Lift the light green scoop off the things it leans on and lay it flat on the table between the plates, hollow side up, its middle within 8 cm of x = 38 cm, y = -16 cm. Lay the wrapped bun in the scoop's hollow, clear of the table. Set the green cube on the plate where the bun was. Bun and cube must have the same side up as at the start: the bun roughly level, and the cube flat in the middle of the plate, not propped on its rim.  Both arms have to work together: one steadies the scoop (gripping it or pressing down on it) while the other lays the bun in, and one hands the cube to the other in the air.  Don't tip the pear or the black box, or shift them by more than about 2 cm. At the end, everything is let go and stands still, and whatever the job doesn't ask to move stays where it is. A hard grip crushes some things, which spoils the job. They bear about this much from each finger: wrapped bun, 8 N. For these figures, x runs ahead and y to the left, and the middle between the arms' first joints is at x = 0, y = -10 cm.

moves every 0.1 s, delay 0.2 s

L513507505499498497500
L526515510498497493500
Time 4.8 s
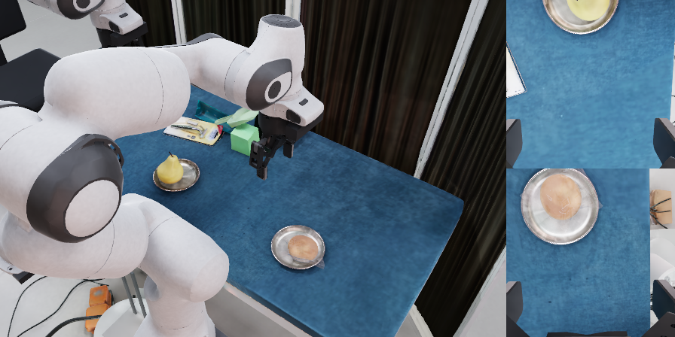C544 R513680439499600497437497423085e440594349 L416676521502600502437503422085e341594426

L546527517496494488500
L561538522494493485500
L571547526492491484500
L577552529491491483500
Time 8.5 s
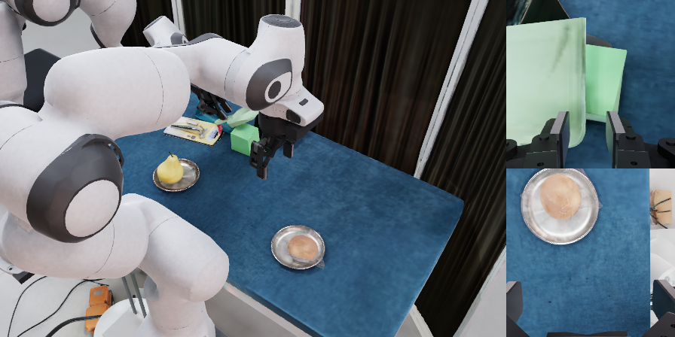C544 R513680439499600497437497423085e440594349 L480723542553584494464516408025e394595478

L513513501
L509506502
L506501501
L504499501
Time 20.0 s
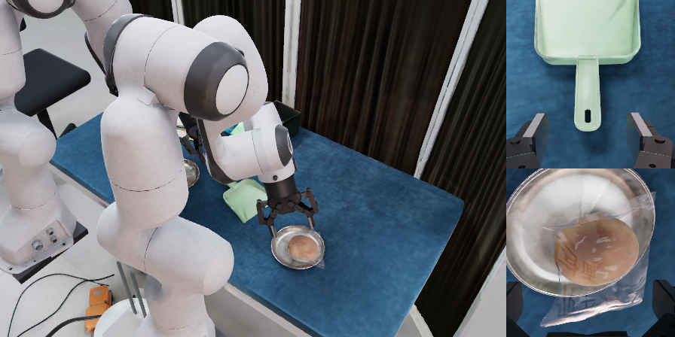C544 R526735437527590465596473505085e474588393 L472735506542579456427501432051e390595484

hold
hold
hold
hold
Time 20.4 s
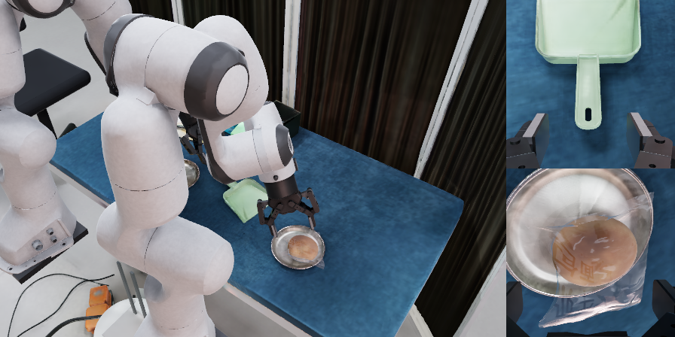C544 R526735437527590465596472504085e474588394 L472734507543579456427501431051e390595484

hold
hold
L498501499
L498501499
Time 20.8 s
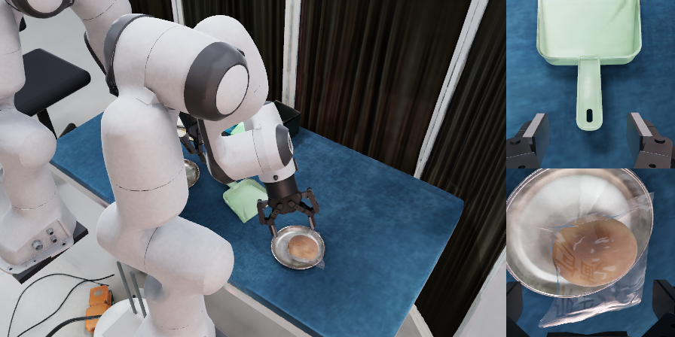C544 R526735437527590465596472504085e474588394 L473734507543579456427502432051e390595483

R502508497 L502509495500500501487
R505516494501500500500 L506517492501499501487
R506522492502500500500 L508521491501499501490
R506525490 L510524492
R504524490 L511525493
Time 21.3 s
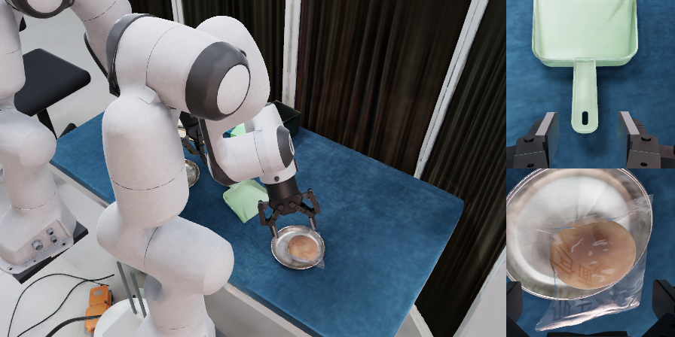C544 R527736437528590466596473506085e475588395 L472735505542579456427501432039e390595484

R504521491 L512525495
R505517493501502501500 L513525496
R507513495501502501500 L514524497
R509511497501502502500 L516524497
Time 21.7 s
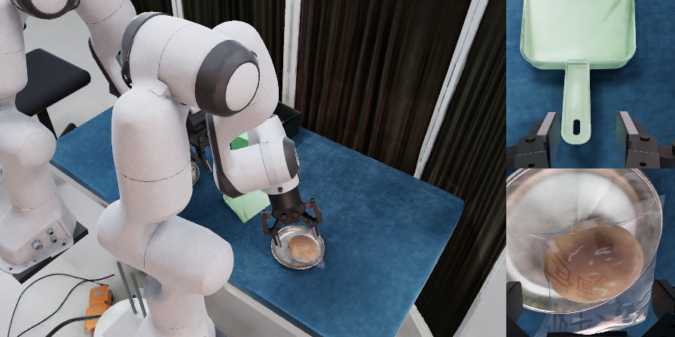C544 R529741435528590466596473507085e478590399 L473738502542579456427501432038e392596485

R511510498501502502500 L516523497
R510511498501502505500 L515520499
R508512497501501507500 L512516501
R506514496500501511500 L510513503
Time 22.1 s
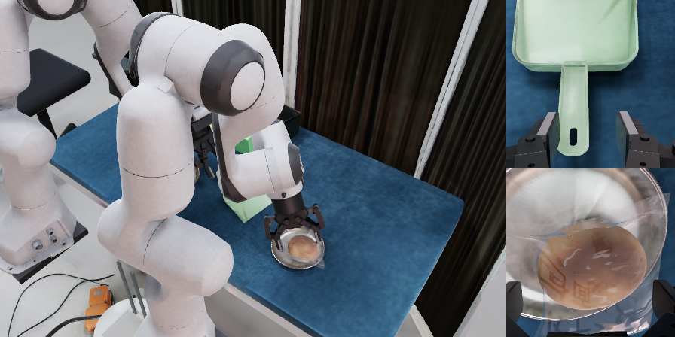C544 R530744434526591466597474506085e480591401 L475742500542580456427500432038e395599487

R504515496500502513500 L509511504
R502512498500502510500 L509510504
R501509501501502506500 L509510504
R499507503501501504500 L507510503
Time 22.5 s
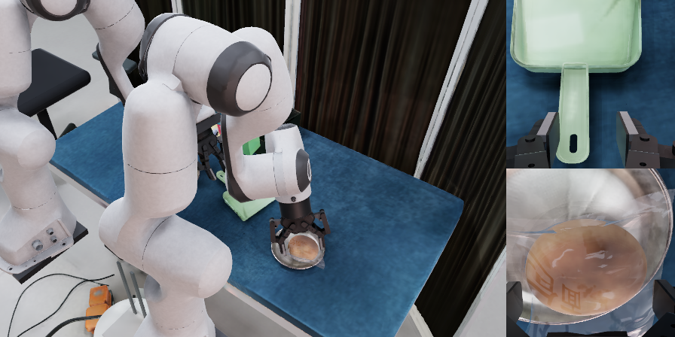C544 R533747432518592466598483506085e483592403 L476744500542579456427501432038e396600489

R497505504501501503500 L505508501
R497503504 L502505501
R498503503 L501502502
R499502502 L499499502
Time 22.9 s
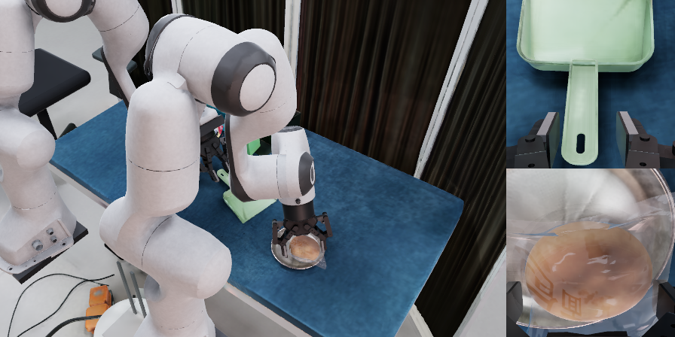C544 R533749431515593466599486506085e485593404 L478746500542580457428501431038e398601490

R500502501 L499498502
L499497500
L499497499
L499497498
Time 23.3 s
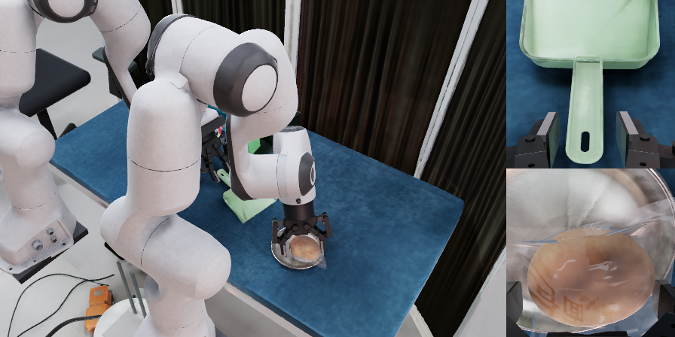C544 R533749432513593466599488505085e486593404 L478747501542580457428501431038e398602491

L499497499
L498497499
L498497500
L498497500
R500499500500500500494 L498497499500500501462
R500499500500500500494 L498498499500500501462
L498498498499500501465
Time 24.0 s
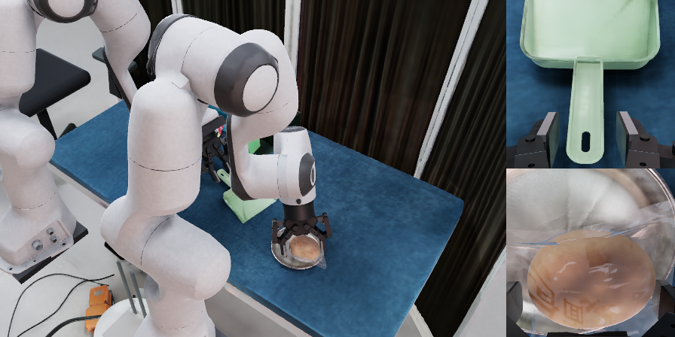C544 R533750432513593466599488505084e486594405 L478747501542580457428502431037e398602491

L498499498499500501474
L497500498499500501482
L498500498499500501482
L498500498499500501482
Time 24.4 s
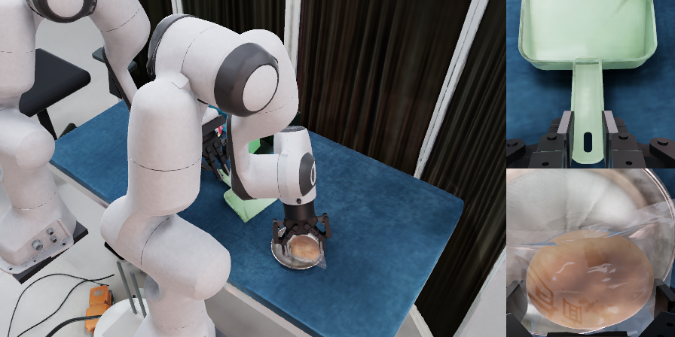C544 R533750432513593467599488505079e486594405 L478746501542580458428502431018e398602490

hold
hold
hold
hold
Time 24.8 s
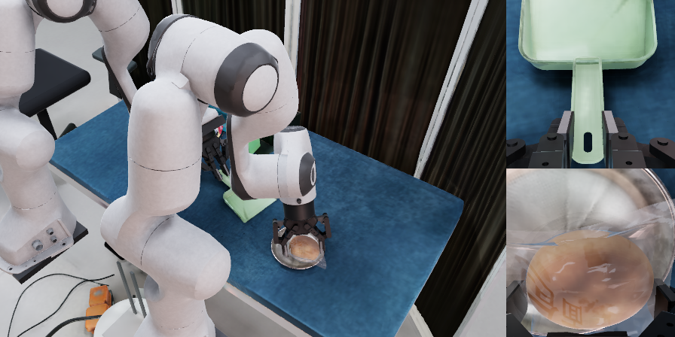C544 R533750432513593467599488505079e486594405 L478746500542580457428501431018e398602490

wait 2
R499495499
R499491499
R499483499
R499476499
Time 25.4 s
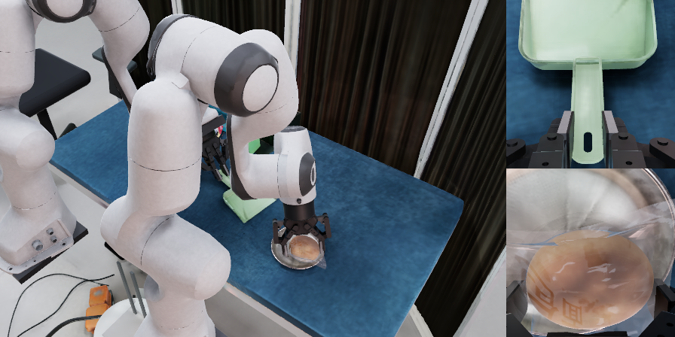C544 R533749432513593467599488505079e486593404 L478746500542580457428501431018e398601490

R499467498
R498461497
R496469496
R495478495
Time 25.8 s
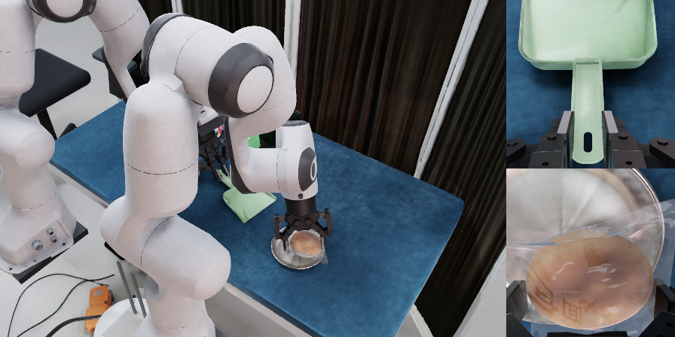C544 R533745433512594467599489504079e483592401 L478746500542580457428501431018e398601490

R495488494
R495493494
R496496495
R497496496
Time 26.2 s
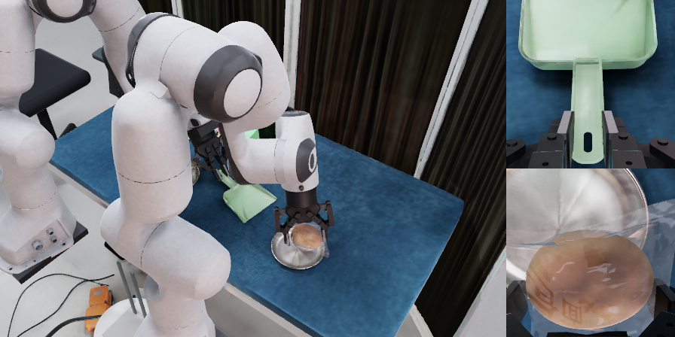C544 R533739433513594468599488505079e480589396 L478746500542580457428501431018e398601490

R497496497
R498496498
R499497499
hold
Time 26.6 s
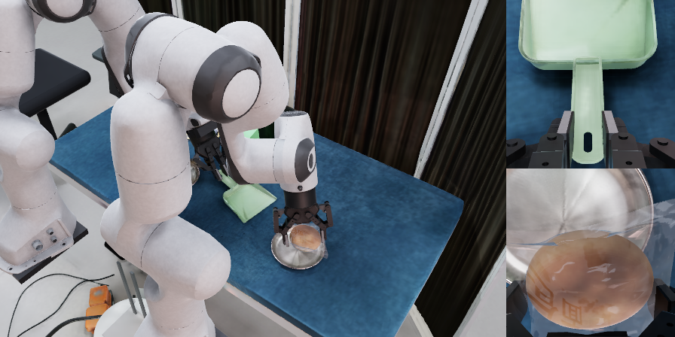C544 R533739432513593466599488505079e479589396 L478746500542580457428501431018e398601490

hold
hold
hold
hold
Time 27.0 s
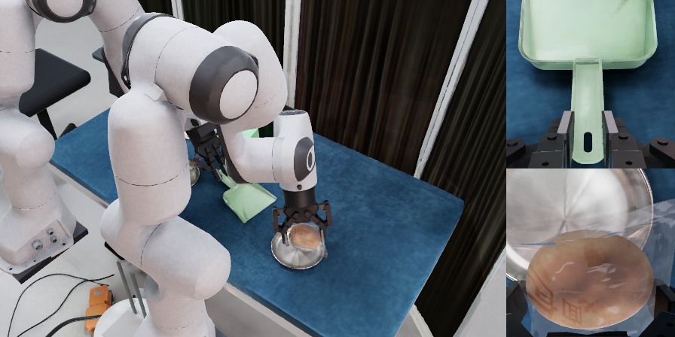C544 R532738432513593467599488505079e478589395 L478746500542580457428501431018e398601490

R492498511500506500500
R484495521500512500500
R475492535500519500500
R470489546500523499500
R467490553500526498500
R465493555500528498500
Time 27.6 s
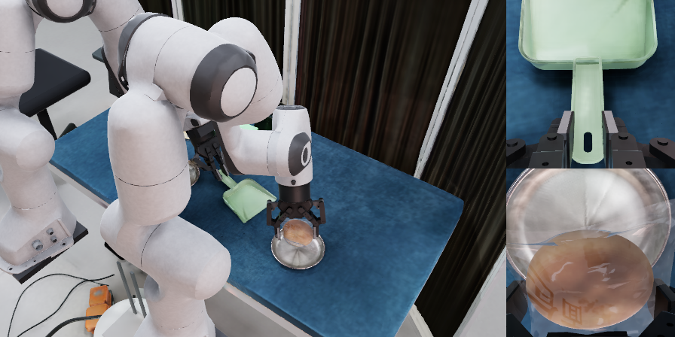C544 R528737435508594466599490495079e478589395 L478746500542580457428501431018e398601490

R465497555499530499500
R466500555498530500500
R468503555498531500500
R468505556498531500500
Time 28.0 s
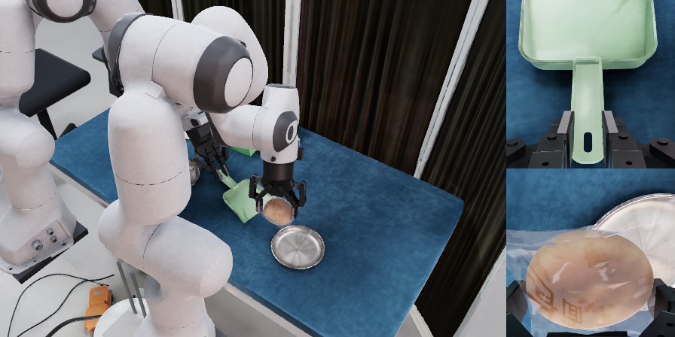C544 R514733451497594467594491466079e475589399 L478746500542580457428501431018e398601490

R470512553498528499500
R473517550497526499500
R478524542497521499500
R482529537497517500500
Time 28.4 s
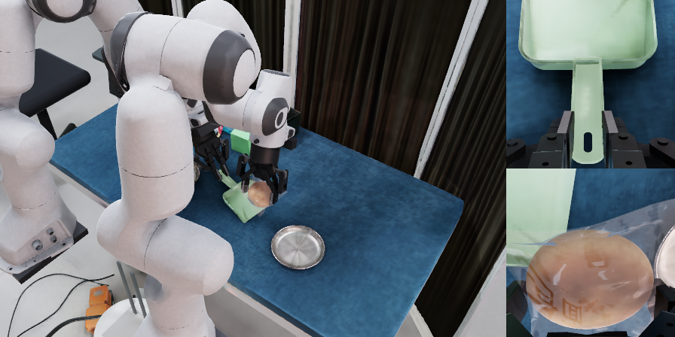C544 R504732464488595470582493443079e475591404 L478746500542580457428501431018e398601490

R491525526498512499500
R498519519498508499500
R504513514499505498500
R505509512500503498500
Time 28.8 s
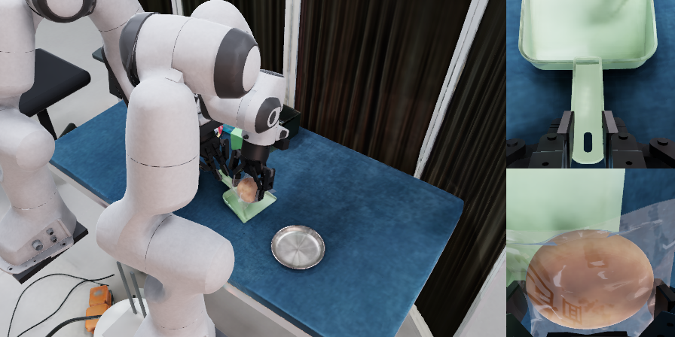C544 R496737473481594471571492430079e477594412 L478746500542580457428501431018e398601490

R505507511500503498500
R505506510500503498500
R504506509500502498500
R503506506
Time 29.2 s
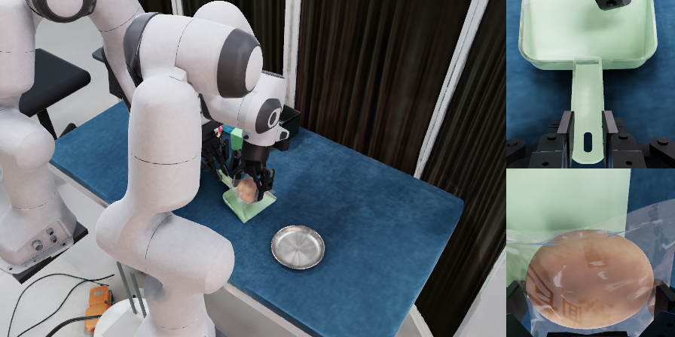C544 R496739475480594470569492428079e478596414 L478746500542580457428501431018e398601490

R502505503
R502503501
hold
R502498499
